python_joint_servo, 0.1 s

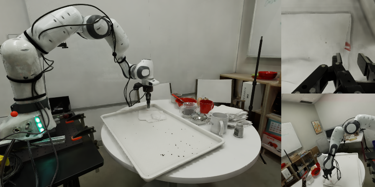R joints 3 56 6 -88 -9 143 49, 684 92 48, -1 0 -100, 58 81 0, 35. Camera 50 -792 458, 52 81 -27, 83 -55 -5
arm.servo_j([0.044, 0.971, 0.102, -1.529, -0.149, 2.499, 0.850])
arm.gripper.move(0.035)

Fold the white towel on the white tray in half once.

arm.servo_j([0.041, 1.004, 0.101, -1.512, -0.155, 2.517, 0.843])
